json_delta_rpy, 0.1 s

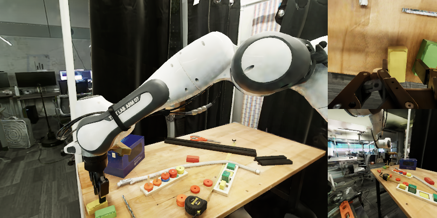R 661 282 48, 0 1 -100, -100 10 0, 42. Camera 134 472 482, 70 -67 -25, -70 -72 -2

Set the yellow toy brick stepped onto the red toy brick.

{"arm": {"position": {"x": -0.1, "y": -0.1, "z": -0.3}}}
